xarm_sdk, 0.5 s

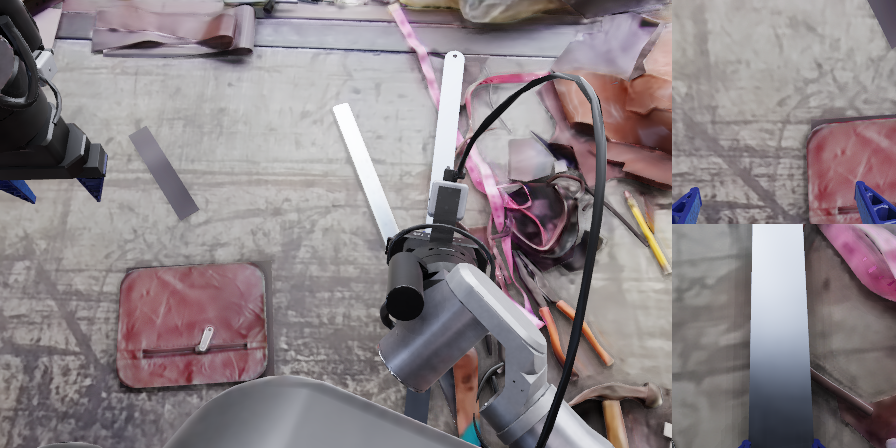R 457 -13 13, 64 15 -75, 22 -97 0, 29. L 290 407 154, -4 -2 -100, 40 -92 0, 75. Camera 129 1 861, 33 13 -94, 37 -93 0
right.set_servo_cartesian([456.8, -13.4, 13.0, 179.7, -41.2, 13.1])
right.set_gripper_position(242)
left.set_servo_cartesian([289.8, 407.3, 154.2, 179.9, 2.4, 23.7])
left.set_gripper_position(614)

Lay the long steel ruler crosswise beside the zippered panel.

right.set_servo_cartesian([415.3, 23.9, 55.5, 179.9, -41.6, 27.0])
right.set_gripper_position(0)
left.set_gripper_position(616)
